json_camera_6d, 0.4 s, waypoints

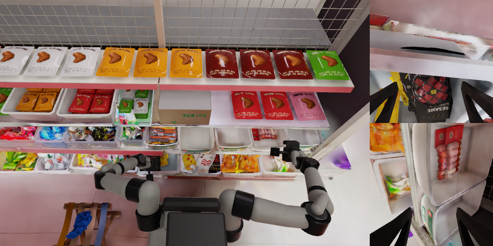R 537 137 1188, 1 -10 100, 2 -100 -10, 59. L -221 286 1457, 2 34 94, -99 13 -2, 84. Camera 1486, 1 -54 -84
{"right": {"position": [0.537, 0.137, 1.188], "rotation": [-1.000, -0.022, 0.009, 0.021, -0.995, -0.096], "gripper": 0.059}, "left": {"position": [-0.221, 0.286, 1.457], "rotation": [0.126, 0.931, -0.341, -0.992, 0.127, -0.021], "gripper": 0.084}}

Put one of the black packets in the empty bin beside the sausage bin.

{"right": {"position": [0.537, 0.136, 1.190], "rotation": [-1.000, -0.020, 0.009, 0.019, -0.995, -0.096], "gripper": 0.060}, "left": {"position": [-0.225, 0.293, 1.489], "rotation": [0.162, 0.925, -0.343, -0.986, 0.167, -0.016], "gripper": 0.084}}
